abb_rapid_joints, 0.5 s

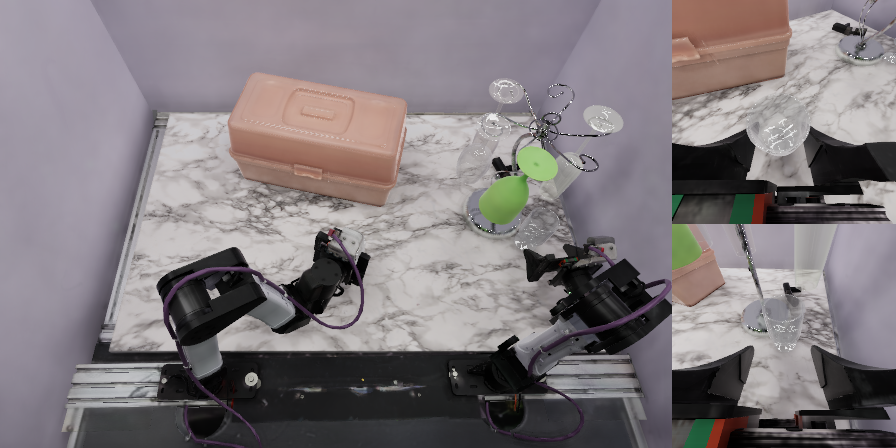R joints -61 92 12 66 -68 -12, 264 -454 87, 99 13 -9, 13 -99 -2, 91. L joints -60 101 26 60 -31 -7, 276 1 74, 86 -46 -21, -48 -88 -1, 68. Camera -164 56 955, 50 -2 -87, -2 -100 2
T_ROB_R: MoveAbsJ [-61.1,91.8,11.5,65.7,-67.8,-12.3], vmax, fine, tool0;
T_ROB_R: g_MoveTo 90.7;
T_ROB_L: MoveAbsJ [-59.9,100.9,26.5,60.3,-30.7,-6.8], vmax, fine, tool0;
T_ROB_L: g_MoveTo 68.3;

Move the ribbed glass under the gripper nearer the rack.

T_ROB_R: MoveAbsJ [-57.3,96.1,12.8,71.1,-64.0,-10.1], vmax, fine, tool0;
T_ROB_R: g_MoveTo 91.4;
T_ROB_L: MoveAbsJ [-59.9,101.0,26.1,60.7,-30.7,-6.8], vmax, fine, tool0;
T_ROB_L: g_MoveTo 91.4;
